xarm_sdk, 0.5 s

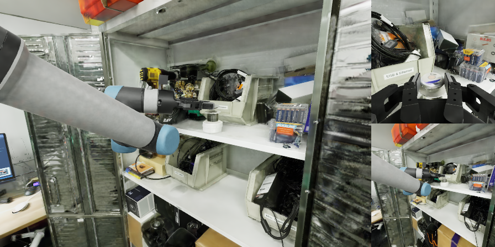R 759 1 405, 71 -69 -12, -69 -72 -1, 38. Camera 254 -301 473, 77 60 -21, 60 -80 -3
arm.set_servo_cartesian([759.4, 0.8, 404.6, -177.3, -83.3, -46.7])
arm.set_gripper_position(383)

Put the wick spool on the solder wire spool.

arm.set_servo_cartesian([759.8, 0.8, 396.7, -179.0, -83.1, -45.0])
arm.set_gripper_position(63)
